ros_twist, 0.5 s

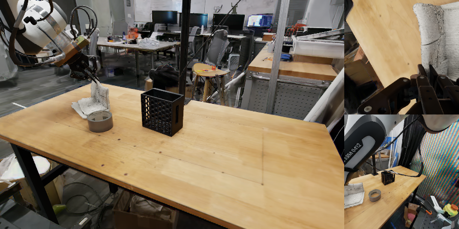R 667 290 126, 47 -32 -83, -67 48 -56, 9. Camera 49 -367 393, 81 38 -45, 44 -90 2

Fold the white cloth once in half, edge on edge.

twist: {linear: {x: -0.101, y: 0.069, z: -0.046}, angular: {x: -0.22, y: -0.32, z: 0.09}}
gripper: {position: 0.000}
